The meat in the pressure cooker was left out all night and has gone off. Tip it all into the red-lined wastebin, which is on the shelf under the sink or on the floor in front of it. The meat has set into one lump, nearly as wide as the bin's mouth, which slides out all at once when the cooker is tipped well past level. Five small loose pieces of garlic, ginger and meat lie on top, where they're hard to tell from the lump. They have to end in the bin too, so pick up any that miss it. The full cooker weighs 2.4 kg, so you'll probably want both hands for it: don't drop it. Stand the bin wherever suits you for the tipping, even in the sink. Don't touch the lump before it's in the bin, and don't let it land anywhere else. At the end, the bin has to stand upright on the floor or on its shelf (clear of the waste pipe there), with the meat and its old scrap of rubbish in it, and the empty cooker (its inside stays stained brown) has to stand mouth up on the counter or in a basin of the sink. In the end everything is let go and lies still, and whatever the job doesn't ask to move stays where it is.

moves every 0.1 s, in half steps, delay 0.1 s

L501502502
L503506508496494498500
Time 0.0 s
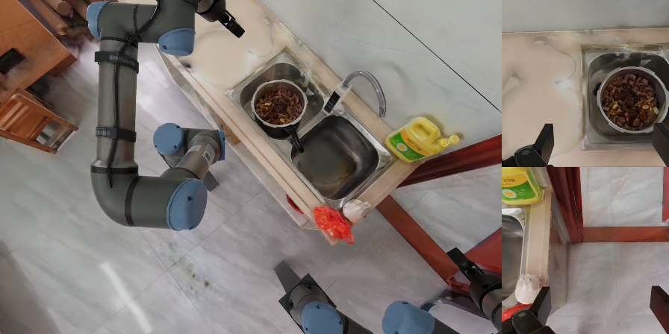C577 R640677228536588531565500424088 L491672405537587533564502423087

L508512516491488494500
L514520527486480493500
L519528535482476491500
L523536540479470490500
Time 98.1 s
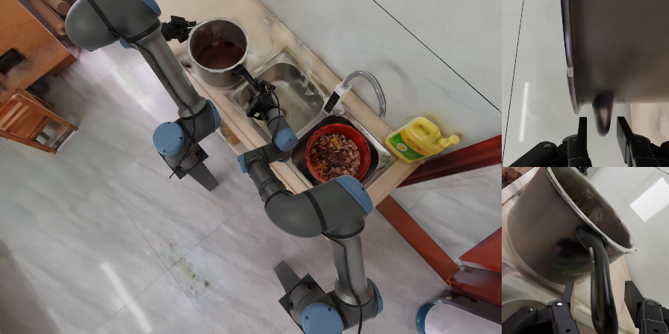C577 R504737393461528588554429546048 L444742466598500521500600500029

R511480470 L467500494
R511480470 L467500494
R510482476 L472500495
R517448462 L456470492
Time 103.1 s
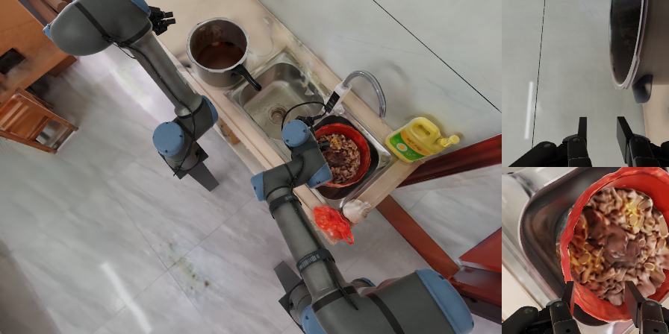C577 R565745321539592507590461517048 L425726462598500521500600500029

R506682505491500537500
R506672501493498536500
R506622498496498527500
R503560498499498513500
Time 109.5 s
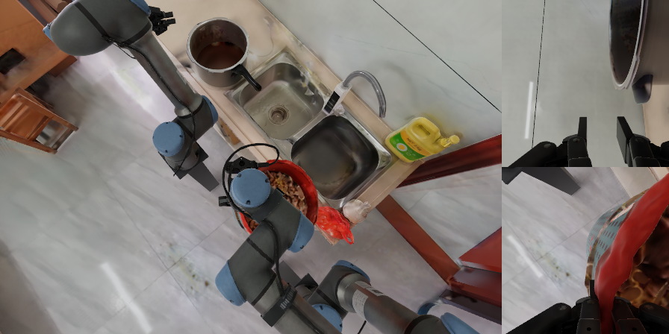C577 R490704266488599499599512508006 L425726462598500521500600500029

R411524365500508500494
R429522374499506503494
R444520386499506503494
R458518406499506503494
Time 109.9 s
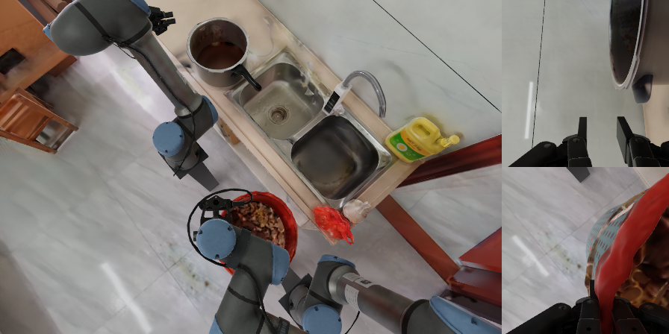C577 R475708243487599500599513503006 L425726462598500521500600500029

R472514430
R485510457
R495506479
R500504493
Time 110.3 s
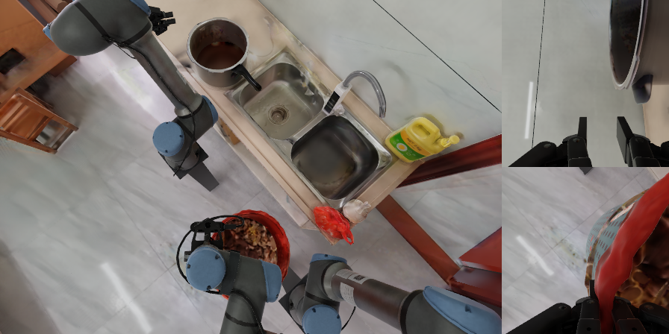C577 R470710231486599500599514501006 L425726462598500521500600500029

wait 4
R496506501
R485514506
R466526514
R446540524
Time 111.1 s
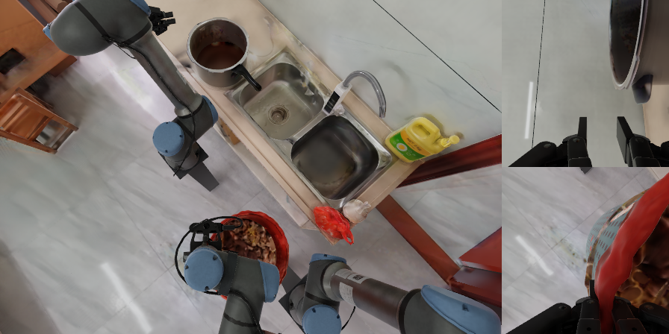C577 R468711231486599500599514501006 L425726462598500521500600500029

R429556531
R415574539
R407594544
R401616553
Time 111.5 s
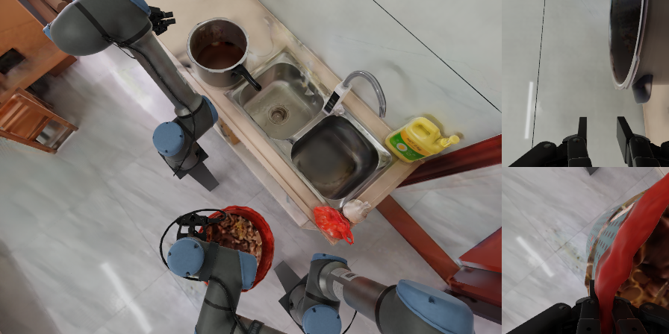C577 R455722237486599500599514501006 L425726462598500521500600500029

R400636559
R402658562
R410678564
R422700563
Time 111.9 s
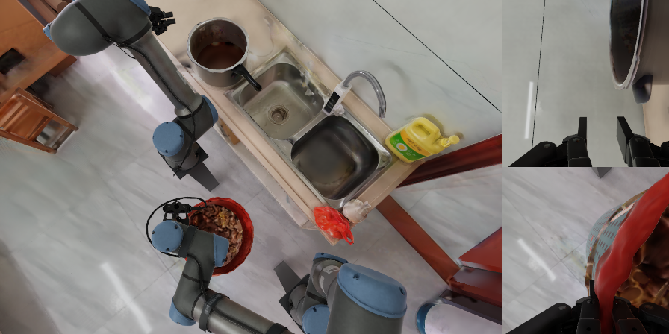C577 R438747247486599500599514501006 L425726462598500521500600500029

R438718562
R456734559
R477746555
R501756548
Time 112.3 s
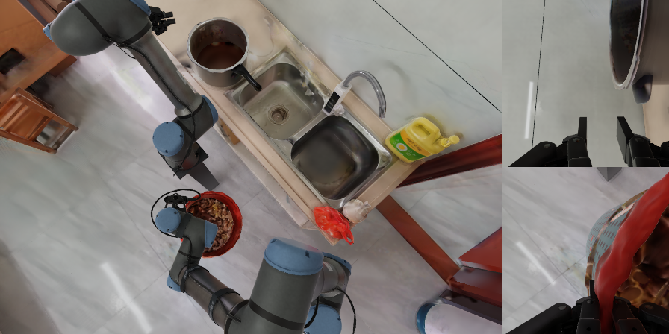C577 R427786257486599500599514501006 L425726462598500521500600500029

R526760538
R550758527
R569754516
R590744504
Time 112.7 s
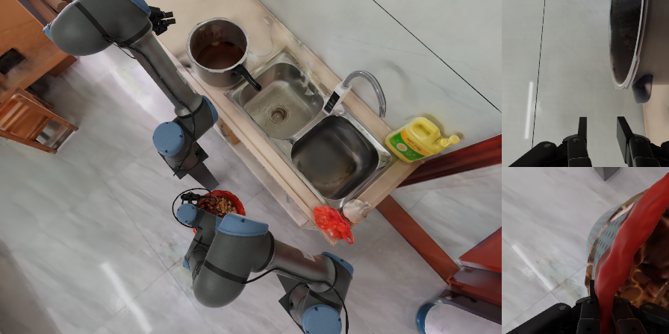C577 R432832264486599500599514501006 L425726462598500521500600500029

R606732493
R621714483
R629696473
R634676467
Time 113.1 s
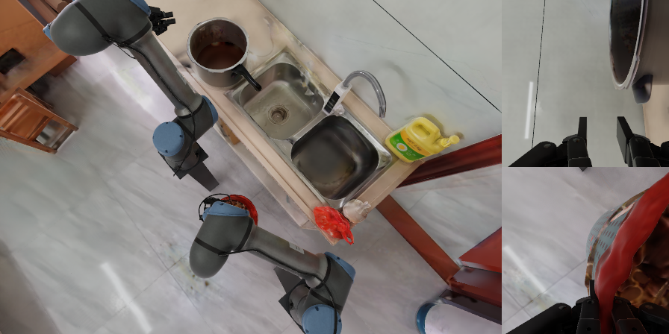C577 R450873262486599500599514501006 L425726462598500521500600500029

R633654460
R629632458
R617608459
R604588461
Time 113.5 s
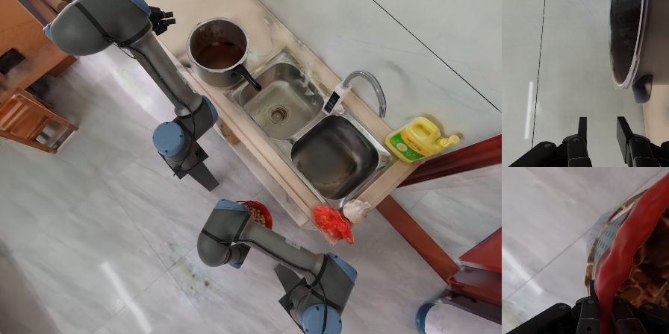C577 R473899256486599500599514501006 L425726462598500521500600500029

R586566466
R566548472
R542528484
R519514492
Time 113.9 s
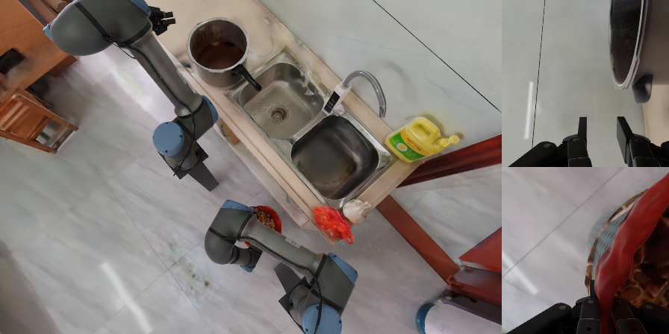C577 R487911250486599500599514501006 L425726462598500521500600500029

R506504498
hold
R504502499
R503502498
R503502498
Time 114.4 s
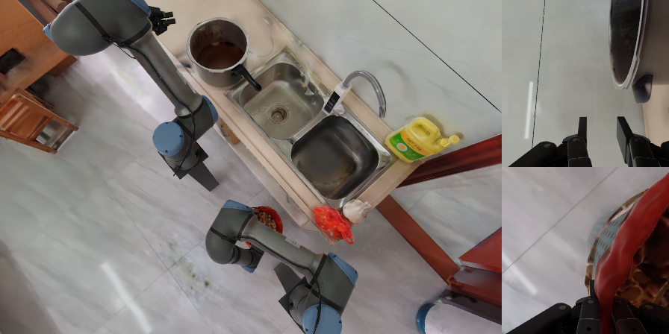C577 R488912250486599500599514501006 L425726462598500521500600500029

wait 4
R497504499499500498494
R487520502498502494494
R471540503497502485494
R452556504498500479494
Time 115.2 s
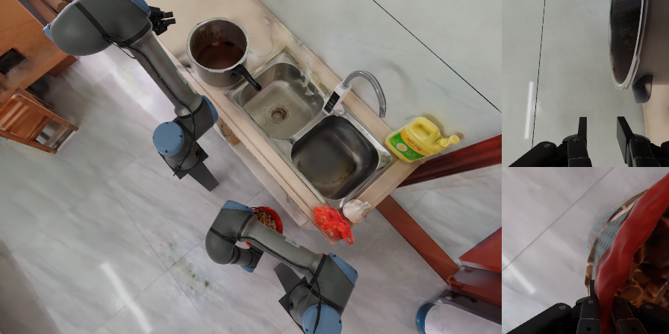C577 R487914249489599499599511501006 L425726462598500521500600500029

R443560502499500474494
R440560500501500473495
R440552497501500473495
R446542496500498476495
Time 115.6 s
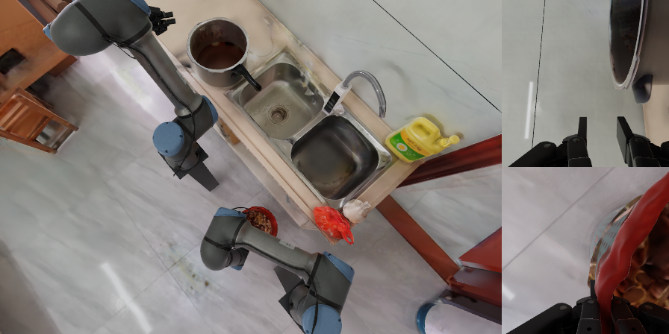C577 R477924250504600499600496500005 L425726462598500521500600500029

R454530497501500480495
R469518497503500486495
R484508498503500493495
hold
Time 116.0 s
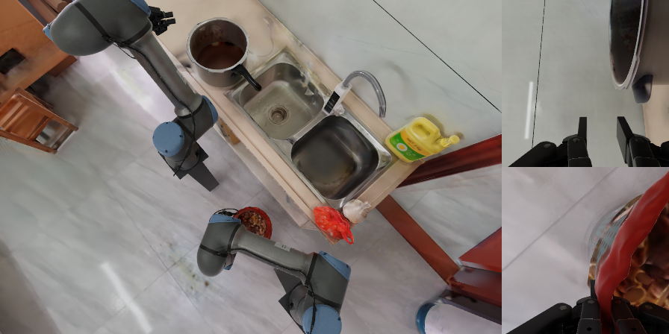C577 R469929249515599500599485501005 L425726462598500521500600500029

hold
hold
hold
R501498502500500500540
R500498500500500500540
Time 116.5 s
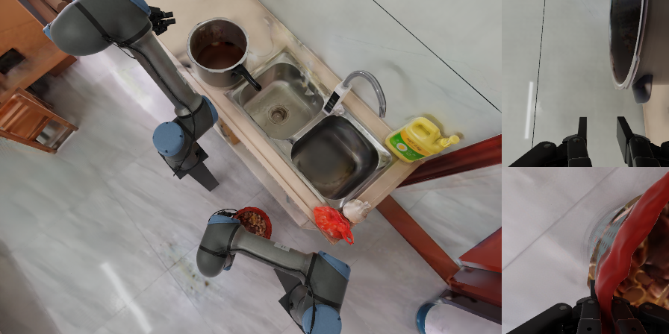C577 R469929249516599500599484501005 L425726462598500521500600500029

R496452501500500500540
R488408501500500500540
R482370502500500500534
R479370502500500500521
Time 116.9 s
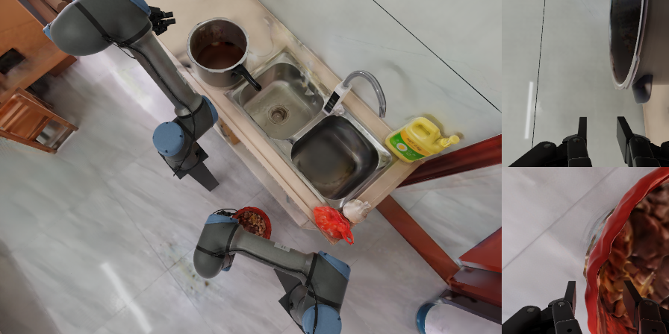C577 R469920249516599500599484501052 L425726462598500521500600500029

R481368501500500500508
R483370500
R490416500
R494462499
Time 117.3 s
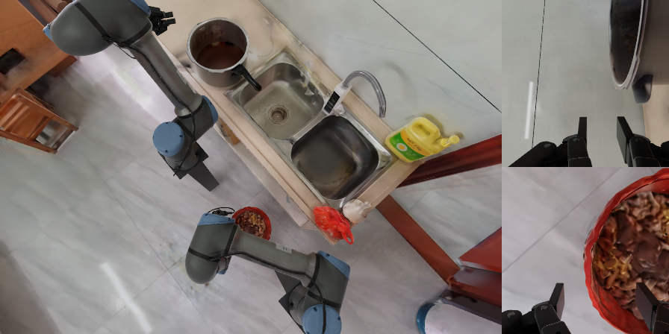C577 R466897249516599500599484501066 L425726462598500521500600500029

hold
hold
hold
hold
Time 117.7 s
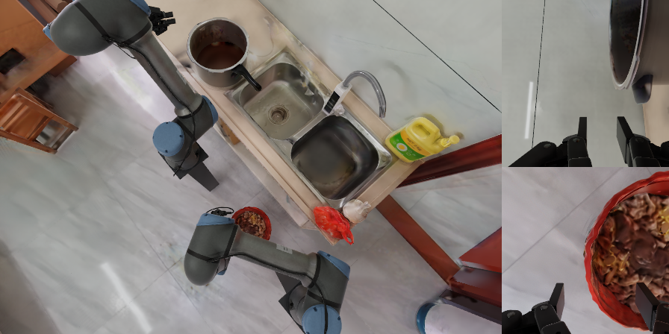C577 R465895249516599500599484501066 L425726462598500521500600500029

hold
hold
hold
hold
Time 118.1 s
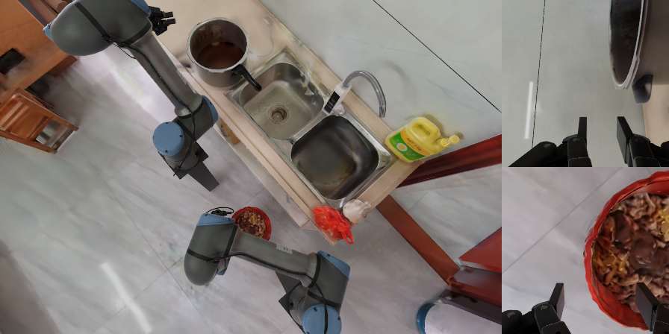C577 R465895249516599500599484501066 L425726462598500521500600500029

hold
hold
hold
hold
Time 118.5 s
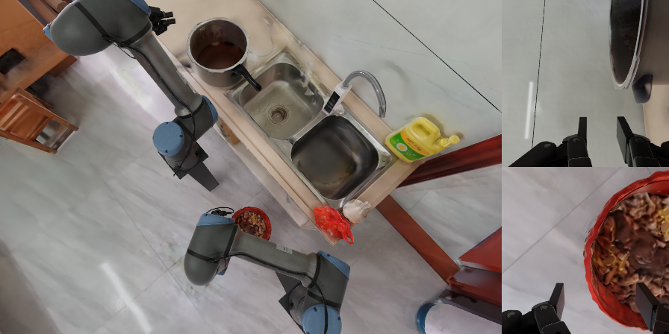C577 R465895249516599500599484501066 L425726462598500521500600500029

done
